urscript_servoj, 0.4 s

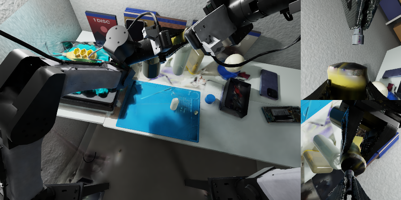R joints 21 93 110 -70 -8 -113, 362 -142 315, 50 35 -79, 53 61 60, 7. L joints -35 128 82 67 44 20, 402 -120 264, 13 -96 26, -79 -26 -55, 30. Camera 48 -1 549, 47 -3 -88, -4 -100 2
servoj([0.3601, 1.6313, 1.9269, -1.2230, -0.1461, -1.9669]) # right
rq_move(235) # right
servoj([-0.6177, 2.2366, 1.4392, 1.1669, 0.7746, 0.3482]) # left
rq_move(175) # left

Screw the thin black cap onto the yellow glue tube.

servoj([0.3555, 1.6248, 1.8929, -1.1625, -0.1502, -1.9719]) # right
rq_move(255) # right
rq_move(255) # left
